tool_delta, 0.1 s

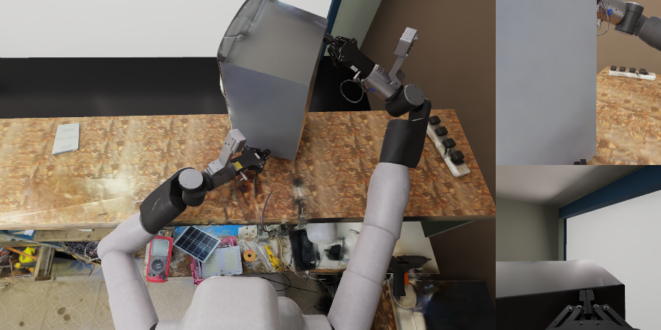R 206 485 599, -81 -31 51, 53 0 85, 0. L 66 737 410, 78 29 56, 58 -1 -81, 0. Camera 1207, 1 90 45, 100 -1 0

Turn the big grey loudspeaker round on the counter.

R498501486501500500500 L528480462491506503500
